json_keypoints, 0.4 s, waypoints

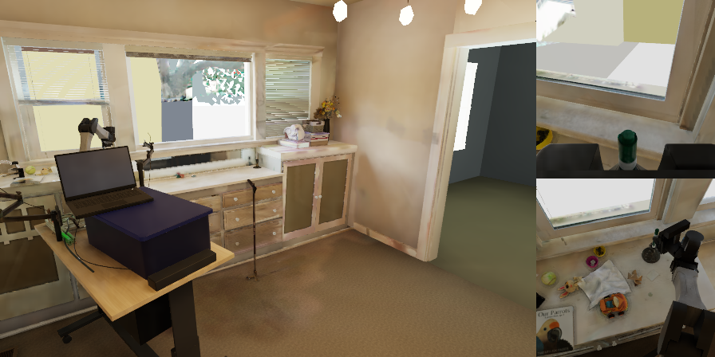R 455 -331 157, 98 0 -22, 0 -100 -1, 14. Camera -2247 705 617, 64 -72 -27, -75 -67 0
{"arm": {"points": [337.3, -330.7, 183.3, 454.6, -313.8, 157.6, 454.5, -347.6, 157.2]}}

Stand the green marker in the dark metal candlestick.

{"arm": {"points": [338.0, -331.8, 169.9, 455.2, -321.1, 144.4, 455.3, -341.1, 144.5]}}
